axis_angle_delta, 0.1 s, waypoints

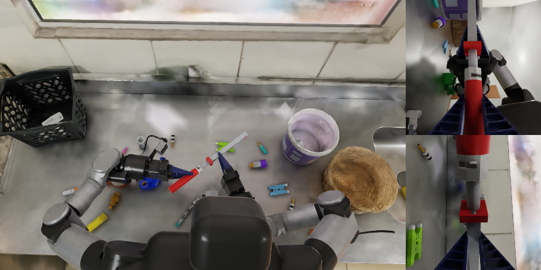R 389 -32 125, 88 48 0, 0 0 100, 16. L 317 67 124, -5 -100 0, -1 0 100, 24. Camera 7 32 1181, 40 0 -92, 3 -100 1

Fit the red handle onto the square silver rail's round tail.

right position: 0.0 0.1 0.0; rotation: 0.00 0.99 0.12 0.1; gripper: 0.0
left position: 0.1 -0.2 0.0; rotation: 0.20 -0.36 -0.91 0.7; gripper: 0.0
